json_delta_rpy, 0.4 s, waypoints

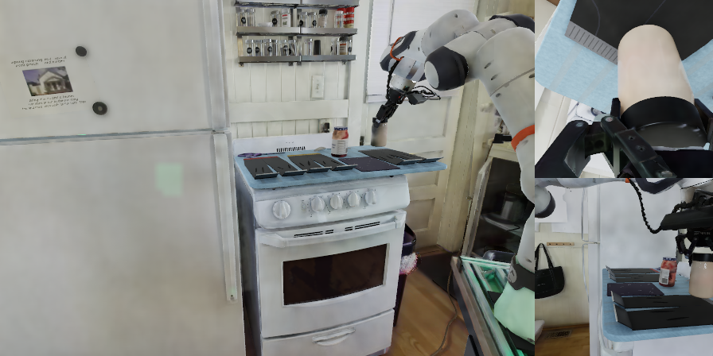R 702 348 171, 16 42 -89, -94 34 -1, 64. Camera -641 331 311, 88 37 -28, 38 -92 -4

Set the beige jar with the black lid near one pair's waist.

{"arm": {"position": {"x": 3.2, "y": -14.9, "z": -28.3}, "rotation": {"roll": 0.4, "pitch": 0.6, "yaw": -4.8}, "grip": 0.27}}
